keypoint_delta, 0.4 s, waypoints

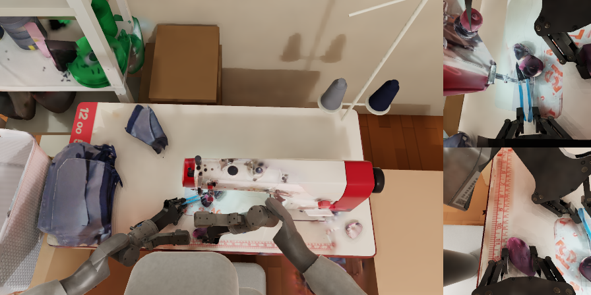R -70 1149 186, -72 69 -4, -6 -1 100, 29. L -128 1142 279, 60 46 65, 13 75 -65, 14. Camera 1167, 0 92 39, 100 0 0

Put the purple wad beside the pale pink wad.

R504484499499500529503500471 L501500500499489508502510489
